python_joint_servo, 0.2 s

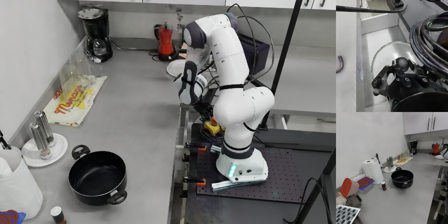R joints -55 38 -10 -131 -36 135 -11, 61 -376 -3, -65 15 -75, 29 96 -6, 47. Camera 202 880 1108, 7 -76 -64, -100 -10 0
arm.servo_j([-0.954, 0.665, -0.181, -2.280, -0.636, 2.365, -0.191])
arm.gripper.move(0.047)

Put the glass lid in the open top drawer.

arm.servo_j([-0.987, 0.814, -0.180, -2.129, -0.641, 2.338, -0.295])
arm.gripper.move(0.007)
